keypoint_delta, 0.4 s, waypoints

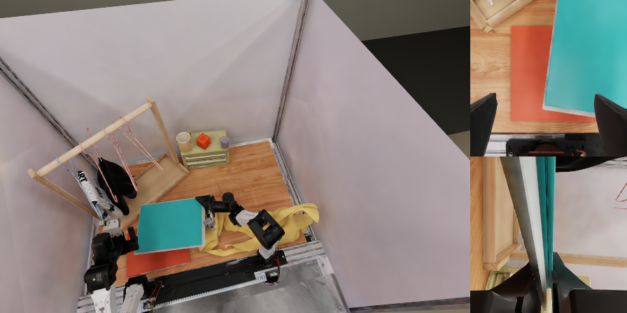R -192 1154 502, -99 10 5, -10 -99 1, 7. L -472 1052 274, -17 65 74, 97 0 23, 87. Camera 1334, 0 83 56, 100 0 0

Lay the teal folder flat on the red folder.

R426538475503513484501527484 L500500500500500500500501500
